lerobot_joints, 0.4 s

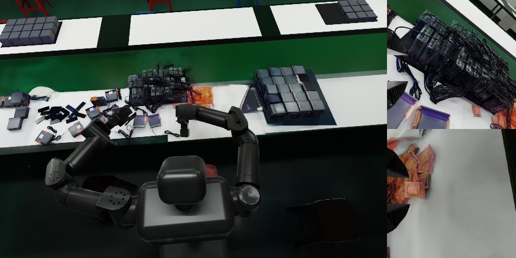R joints 91 -166 -78 -71 38 -16 78, 588 -61 55, 45 -28 -85, 19 96 -21, 38. L joints -69 70 -77 -100 37 23 -13, 621 303 120, 75 -34 -57, -65 -53 -54, 39. Camera -140 -38 1232, 48 -2 -88, -8 -100 -2
{"right_j1.pos": 90.5, "right_j2.pos": -166.2, "right_j3.pos": -78.2, "right_j4.pos": -71.0, "right_j5.pos": 37.8, "right_j6.pos": -16.4, "right_j7.pos": 78.0, "right_grip.pos": 40, "left_j1.pos": -69.4, "left_j2.pos": 69.8, "left_j3.pos": -77.1, "left_j4.pos": -100.0, "left_j5.pos": 37.0, "left_j6.pos": 23.0, "left_j7.pos": -13.1, "left_grip.pos": 41}

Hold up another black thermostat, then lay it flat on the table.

{"right_j1.pos": 90.5, "right_j2.pos": -166.2, "right_j3.pos": -78.2, "right_j4.pos": -71.0, "right_j5.pos": 37.8, "right_j6.pos": -16.4, "right_j7.pos": 78.0, "right_grip.pos": 41, "left_j1.pos": -68.8, "left_j2.pos": 64.9, "left_j3.pos": -73.6, "left_j4.pos": -97.3, "left_j5.pos": 48.4, "left_j6.pos": 31.2, "left_j7.pos": -3.6, "left_grip.pos": 41}
